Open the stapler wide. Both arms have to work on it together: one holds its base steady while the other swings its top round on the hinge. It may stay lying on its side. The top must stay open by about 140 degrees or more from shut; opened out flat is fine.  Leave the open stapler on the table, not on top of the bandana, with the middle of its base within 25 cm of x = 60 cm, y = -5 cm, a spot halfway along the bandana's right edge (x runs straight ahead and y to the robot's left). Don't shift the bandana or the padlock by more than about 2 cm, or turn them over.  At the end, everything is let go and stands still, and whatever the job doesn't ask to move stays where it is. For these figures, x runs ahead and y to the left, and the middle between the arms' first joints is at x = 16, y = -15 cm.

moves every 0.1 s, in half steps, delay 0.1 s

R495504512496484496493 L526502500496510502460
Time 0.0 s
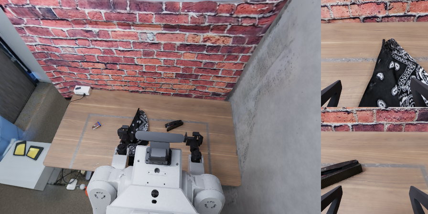C559 R563810378503536593600503495089e550799220 L443812389506537593600501493089e437800230

R490508525491470493493 L552508502492522505460
R493504535491464489500 L564508503490528505460
R501504536491466487500 L555504506492526507472
R495506535489466487500 L555504508492524507487
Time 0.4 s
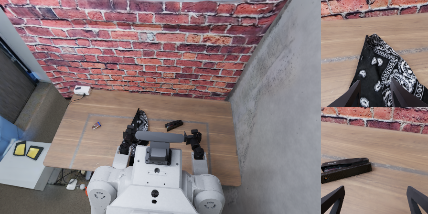C559 R559811382483541589598499519082e565800226 L455814389520543588597503477029e431801233

R495508537489466487500 L559506506492526507500
R493506537491464489500 L559506506492526507500
R499506536491464489500 L555506508492526507500
R501506536491466487500 L557506508492526507500
